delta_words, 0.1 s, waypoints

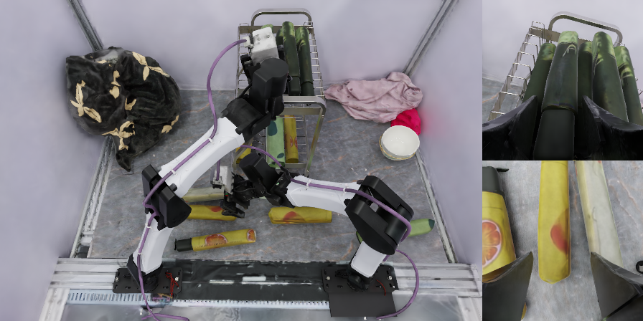R -68 872 374, -82 57 4, 5 1 100, 66. L 52 555 633, -6 3 100, 97 -24 7, 50. Camera 962, -2 86 51, 100 2 0

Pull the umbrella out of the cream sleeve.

R left 29 up 8 away 19 ccw 3 tipright 2 open 1 L left 7 up 58 near 34 tipaway 3 cw 2 tipright 3 open 1
